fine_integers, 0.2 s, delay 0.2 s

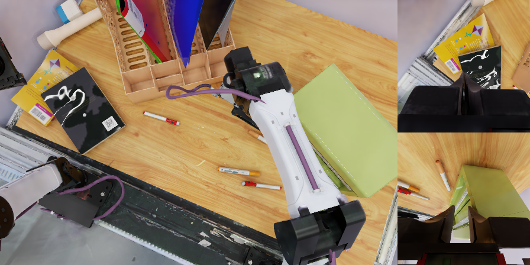R 353 -120 116, 17 -30 -94, 96 -16 23, 31. L 191 492 153, 31 30 -90, 70 -71 0, 0. Camera 155 1 749, 15 6 -99, 40 -92 0
35323,-12028,11628,21565,17781,-812,3062,19128,49248,15288,-26918,-11074,-6086,0

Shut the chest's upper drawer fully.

33060,-10315,9662,22504,20016,-2104,3497,19135,49228,15286,-26925,-11066,-6088,0
